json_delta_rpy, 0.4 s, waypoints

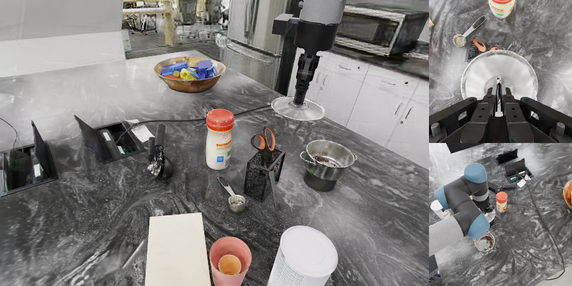R 513 25 268, 0 0 -100, 19 -98 0, 4. Camera 390 577 504, 43 -69 -58, -83 -55 4

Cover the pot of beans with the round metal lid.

{"arm": {"position": {"x": -89.5, "y": -72.1, "z": -102.6}, "rotation": {"roll": 0.0, "pitch": 0.0, "yaw": -10.5}, "grip": 0.00}}
